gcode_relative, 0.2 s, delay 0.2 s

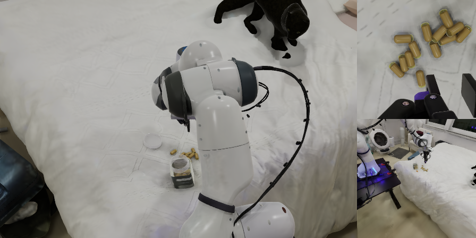R 636 -209 134, 4 -9 -100, 48 87 -6, 27. Camera -607 420 1454, 67 -31 -68, -42 -91 0

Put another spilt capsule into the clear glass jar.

G91 G1 X8.6 Y-8.7 Z-11.5 A0.8 B0.2 C1.7 S26.5
